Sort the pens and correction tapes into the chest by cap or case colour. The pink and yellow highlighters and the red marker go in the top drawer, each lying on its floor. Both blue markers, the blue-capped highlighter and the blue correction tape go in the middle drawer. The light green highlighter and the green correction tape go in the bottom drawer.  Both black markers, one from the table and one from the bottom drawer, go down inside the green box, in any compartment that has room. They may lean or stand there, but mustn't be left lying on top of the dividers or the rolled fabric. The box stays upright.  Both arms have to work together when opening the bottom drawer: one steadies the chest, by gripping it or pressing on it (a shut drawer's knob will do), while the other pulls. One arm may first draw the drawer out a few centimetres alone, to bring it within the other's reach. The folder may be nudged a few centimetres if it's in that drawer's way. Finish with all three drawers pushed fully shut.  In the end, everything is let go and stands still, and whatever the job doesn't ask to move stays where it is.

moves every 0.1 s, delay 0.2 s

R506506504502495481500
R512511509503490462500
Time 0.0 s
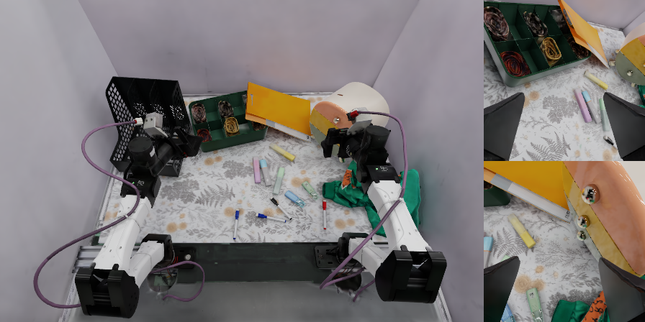C559 R570686382482541590598504518090 L450676382539520590583450476090

R512516512504484448492
R508519514503480441492
R505515514503478441490
R504513513503477441495
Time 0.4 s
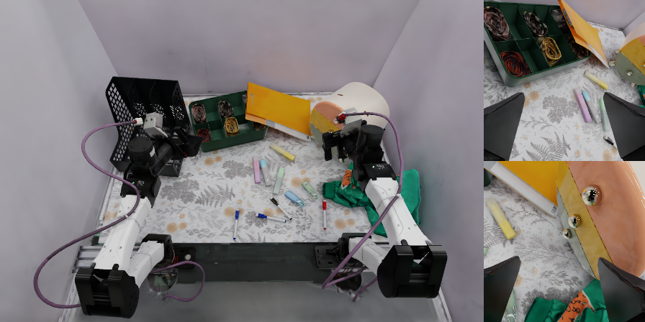C559 R571690384486546588591471530083 L450676382539520590583450476090

R502510513503476442492
R500508513503475442495
R496506514503474443492
R494505514502473444495
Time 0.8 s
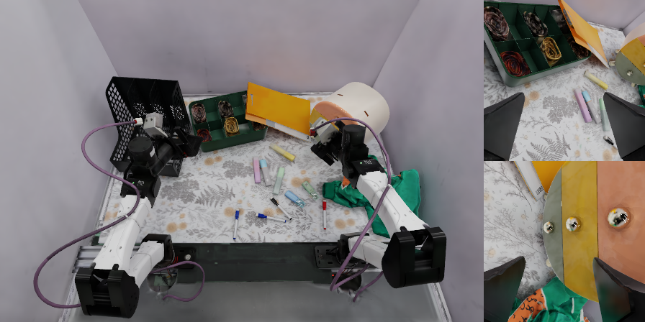C559 R570696386490553584554432549074 L450676382539520590583450476090

R491502515503472445492
R488500516504471446495
R485500518505471449492
R483503520504471453495
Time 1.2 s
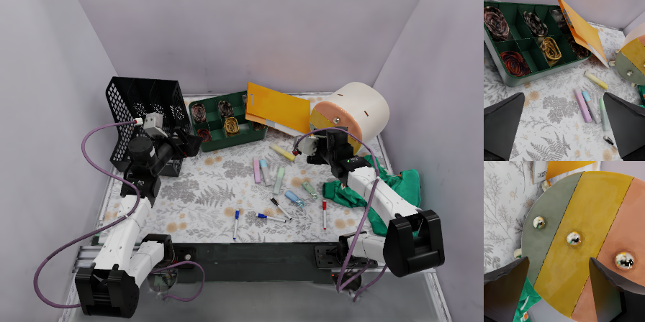C559 R567700389494559581500419559065 L450676382539520590583450476090

R497510520502480467500
R510515518500490481500
R513509513501496491500
R509503509502498496500
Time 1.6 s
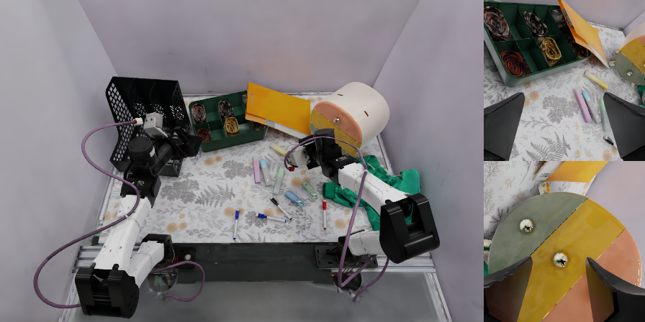C559 R564705393497562578459428556061 L450676382539520590583450476090

R500497506503497498500
R497496505503497499500
R496497504502498500500
R497498503
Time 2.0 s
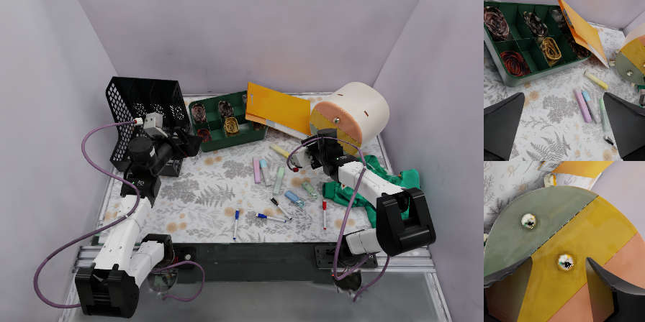C559 R567706395500562578457429556061 L450676382539520590583450476090

R497499502
R498499502
hold
hold
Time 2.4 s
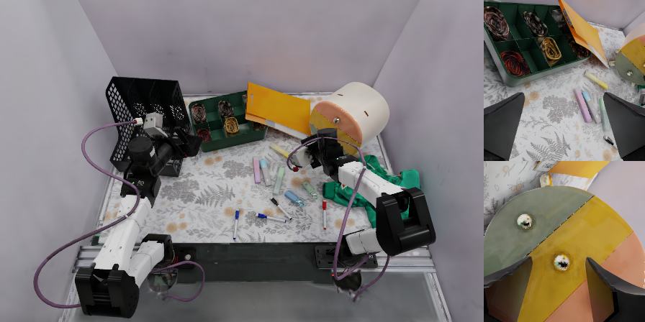C559 R567705396499561579456428554061 L450676382539520590583450476090

hold
hold
hold
R505500508501498500484
R509499516501497500484
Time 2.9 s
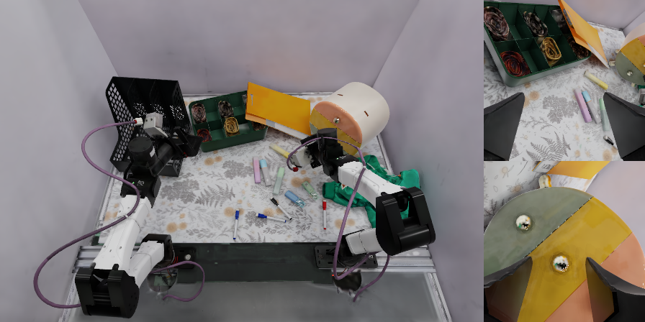C559 R567706396498561579456428554061 L450676382539520590583450476090

R514500520501498500488
R517498521
R511490518503500500500
R507485515504500500500
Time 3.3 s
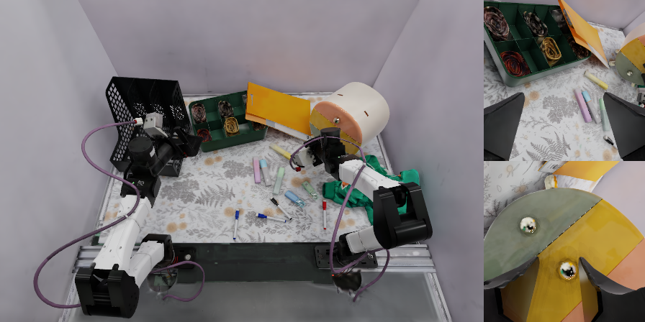C559 R571710398498564577455431556045 L450676382539520590583450476090

R505485511504501500500
R504486509504501500500
R503487508504501500500
R503487508503502500500
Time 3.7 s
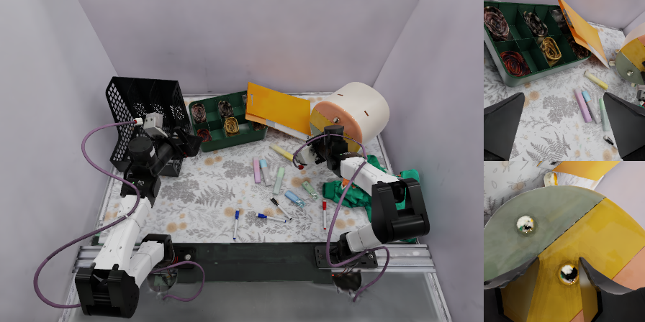C559 R572710400497563578455430555045 L450676382539520590583450476090

R503488507503502500500
R503488507503501500500
R502490505
R502494503
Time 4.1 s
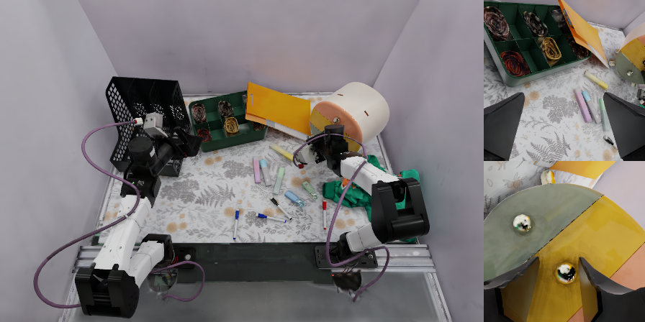C559 R572708401497562579455429554045 L450676382539520590583450476090

R500497501
R500498500
hold
hold
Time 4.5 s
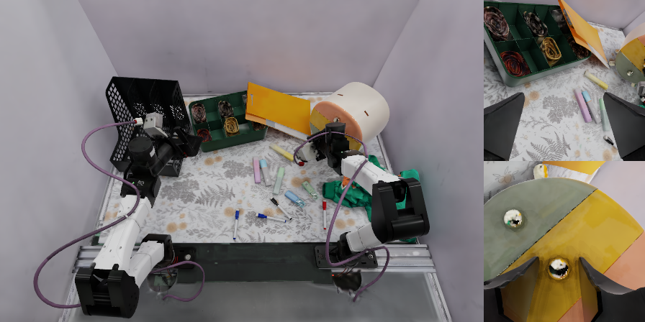C559 R572707402497561579456428554045 L450676382539520590583450476090

R500499500500500500469
R500499500500500500469
R500500500500500500477
R500499500500500500489
R500499500500500500489
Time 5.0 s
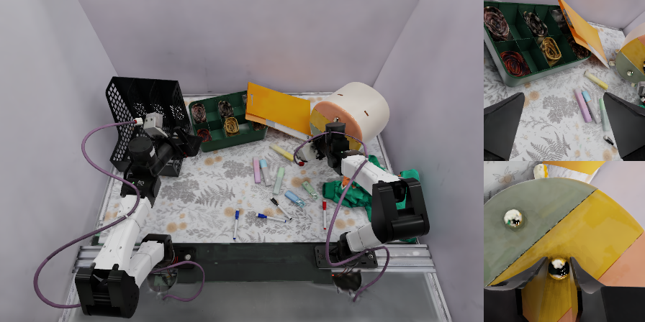C559 R572707402497561579456428554025 L450676382539520590583450476090

R500500500500500500489
R494500490500504500490
R488501480499507499490
R479502470499508499490
R473503461499507499490
R472503457499506499490
R473503458499506499490
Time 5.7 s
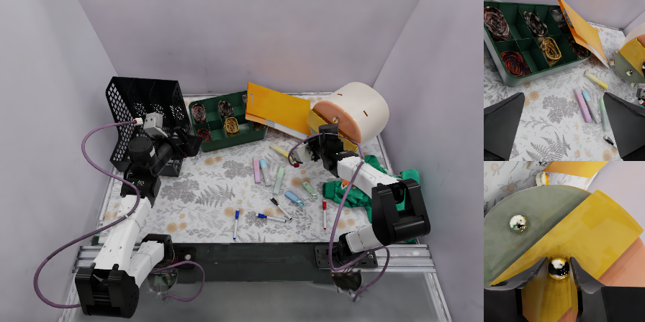C559 R565707398499561579457428555025 L450676382539520590583450476090

R473503461500506499490
R473503462500505499490
R476503469500502499490
R479502475501499499490
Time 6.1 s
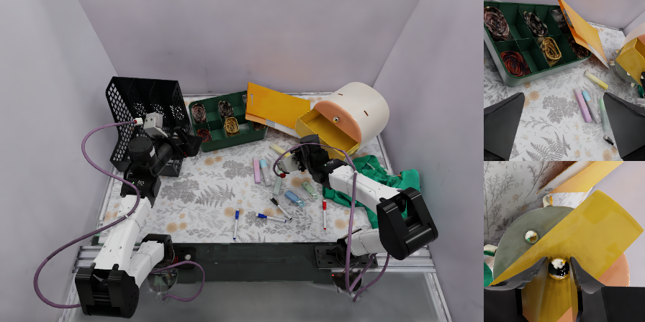C559 R552706387498561579457428555025 L450676382539520590583450476090

R489502484
R496502489
R500501493
R501501494
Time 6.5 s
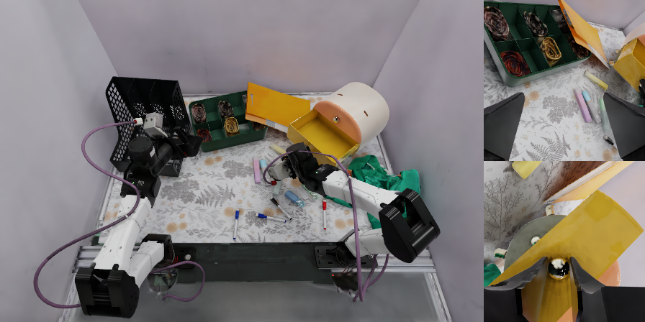C559 R547707383498561579456428554025 L450676382539520590583450476090

R501501494
R501501494
R501501495
R502500497
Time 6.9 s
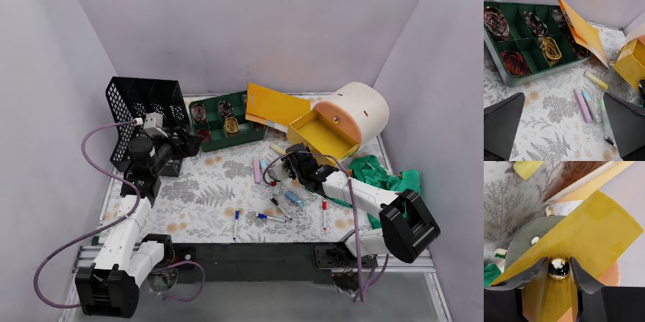C559 R547707382497561579456428554025 L450676382539520590583450476090

R502500500
R502500501
R502500501
R502499501
